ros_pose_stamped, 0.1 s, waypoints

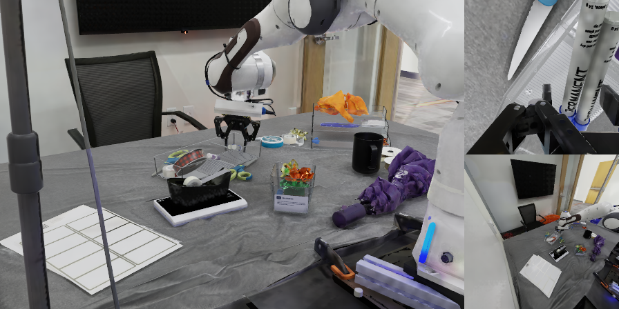R 786 -42 35, 14 -2 -99, 63 77 8, 54. Camera -402 681 502, 81 -48 -33, -51 -86 0
pose: {position: {x: 0.7861, y: -0.0418, z: 0.0348}, orientation: {x: 0.336, y: 0.939, z: 0.015, w: 0.069}}
gripper: {position: 0.0536}

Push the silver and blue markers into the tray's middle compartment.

pose: {position: {x: 0.7873, y: -0.0406, z: 0.0366}, orientation: {x: 0.330, y: 0.941, z: 0.017, w: 0.068}}
gripper: {position: 0.0531}
